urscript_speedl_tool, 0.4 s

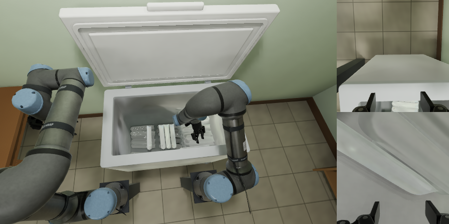R 311 1194 263, 29 65 -70, 73 32 60, 64. L -434 778 228, 0 100 0, -10 0 99, 64. Camera 1688, 5 92 39, 100 -5 0

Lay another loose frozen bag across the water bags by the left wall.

speedl(in_tool([0.106, -0.155, -0.074, -0.06, -0.92, -1.30]), a=5) # right
rq_move(69) # right
speedl(in_tool([0.000, 0.000, 0.000, 0.00, 0.00, 0.00]), a=5) # left
rq_move(69) # left
